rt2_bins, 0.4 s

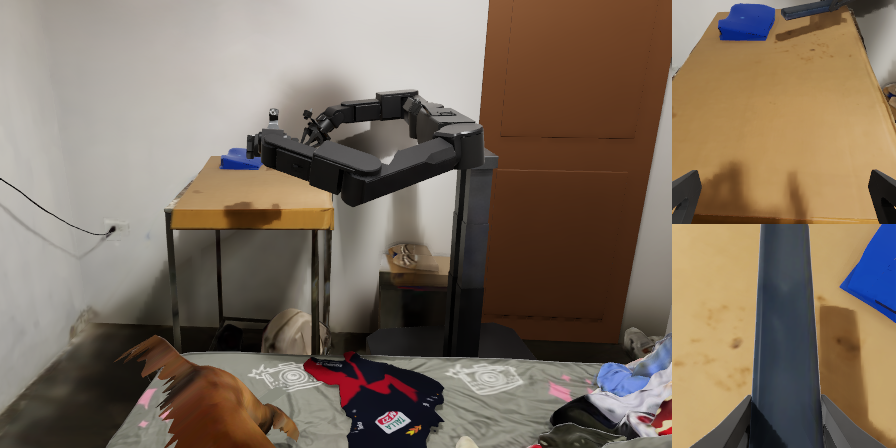R 406 -450 87, 71 29 -64, 45 -89 9, 36. L 529 55 185, 1 -91 -42, -100 3 -7, 100. Camera 530 1783 585, -10 -93 -34, -99 11 0

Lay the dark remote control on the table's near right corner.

0 112 97 120 134 139 95 255 136 128 131 114 139 122 1
